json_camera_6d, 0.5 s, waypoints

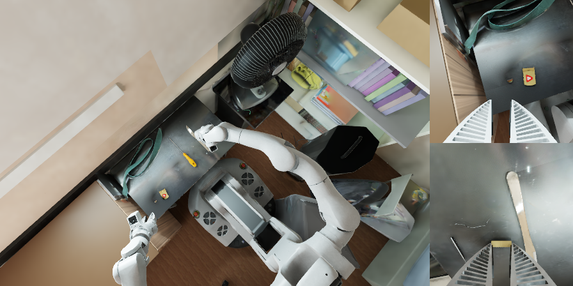R -73 -62 1320, -16 -10 98, -88 47 -10, 28. L -320 361 1104, -14 -7 99, 89 -44 10, 27. Camera 1300, 0 -21 -98
{"right": {"position": [-0.073, -0.062, 1.320], "rotation": [0.451, 0.878, 0.162, -0.878, 0.469, -0.095], "gripper": 0.028}, "left": {"position": [-0.320, 0.361, 1.104], "rotation": [-0.430, -0.894, -0.124, 0.891, -0.442, 0.098], "gripper": 0.027}}

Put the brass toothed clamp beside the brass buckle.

{"right": {"position": [-0.074, -0.068, 1.283], "rotation": [0.451, 0.878, 0.159, -0.877, 0.469, -0.100], "gripper": 0.026}, "left": {"position": [-0.320, 0.361, 1.104], "rotation": [-0.430, -0.894, -0.124, 0.891, -0.442, 0.099], "gripper": 0.029}}
